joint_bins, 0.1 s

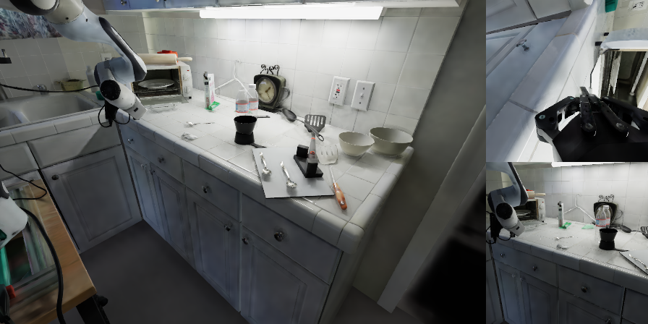R joints 14 33 18 -110 142 158 -73, 602 407 34, 54 68 -50, 31 38 87, 0. Camera 133 -776 419, 62 60 -51, 70 -71 1

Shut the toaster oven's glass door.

130 131 128 132 129 129 127 0
